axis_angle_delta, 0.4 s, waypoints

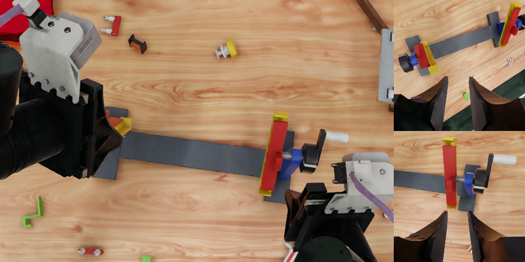R 205 -142 168, 82 13 -56, 4 -98 -17, 28. L 269 112 266, 49 -49 -72, -44 -85 28, 29. Camera 148 -1 755, 24 0 -97, 0 -100 0

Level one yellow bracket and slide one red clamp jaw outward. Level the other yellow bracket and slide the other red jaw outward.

right position: 2.4 2.9 -1.2; rotation: -0.55 -0.64 -0.53 21.3; gripper: 2.8
left position: 4.2 1.5 -3.5; rotation: 0.65 0.69 0.32 18.5; gripper: 2.8
